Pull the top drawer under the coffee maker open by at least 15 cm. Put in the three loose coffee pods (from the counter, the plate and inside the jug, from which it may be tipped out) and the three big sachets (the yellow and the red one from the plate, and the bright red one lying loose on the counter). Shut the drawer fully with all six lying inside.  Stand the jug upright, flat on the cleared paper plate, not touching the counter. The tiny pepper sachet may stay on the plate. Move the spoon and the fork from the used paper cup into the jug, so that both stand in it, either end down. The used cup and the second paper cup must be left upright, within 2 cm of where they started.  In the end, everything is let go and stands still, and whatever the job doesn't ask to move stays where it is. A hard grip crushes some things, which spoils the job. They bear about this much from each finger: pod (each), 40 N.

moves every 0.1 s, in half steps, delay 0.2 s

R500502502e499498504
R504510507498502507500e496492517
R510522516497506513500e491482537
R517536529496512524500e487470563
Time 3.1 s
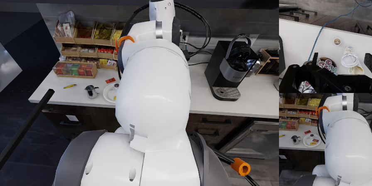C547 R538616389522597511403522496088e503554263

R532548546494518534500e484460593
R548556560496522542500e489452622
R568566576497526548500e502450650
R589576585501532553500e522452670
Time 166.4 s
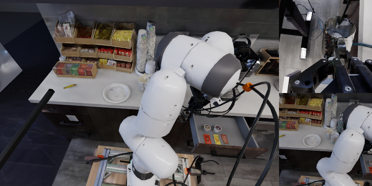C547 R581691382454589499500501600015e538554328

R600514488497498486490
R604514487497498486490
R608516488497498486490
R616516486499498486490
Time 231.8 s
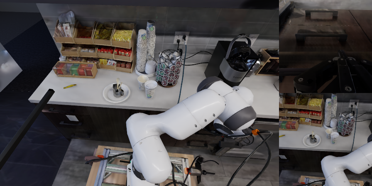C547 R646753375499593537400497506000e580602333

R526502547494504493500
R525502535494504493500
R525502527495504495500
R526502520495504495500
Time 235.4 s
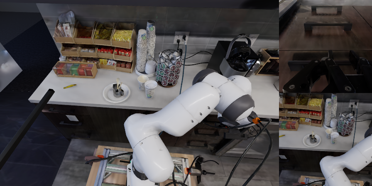C547 R652737379502594534400499509041e575592335

R475460449498498499534
R480476460497498497526
R485484465497498497517
R489486466497498497508
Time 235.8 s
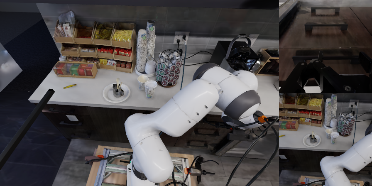C547 R651728374501594535400498508071e572584332

R492484467
R495484470
R497486478
R499492488
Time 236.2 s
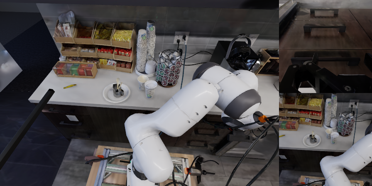C547 R649728372501594534400498507088e571583332

R501498498
R504502501
R505506503
R505506503
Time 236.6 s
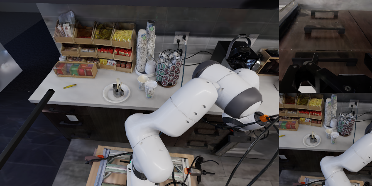C547 R648726369502594533400499507088e570580331

R503506505
R503506505
R503506505
R503506503
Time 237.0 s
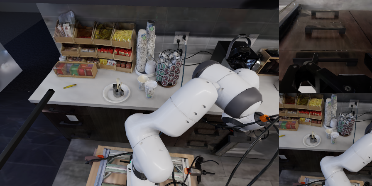C547 R648726369502594533400500508088e570580331

R504506501
R504506501
R504504501
R505502503
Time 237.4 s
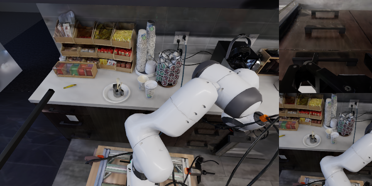C547 R648726369502594533400500507088e570580331

R505502503
R507500502
R505500503
R504500501
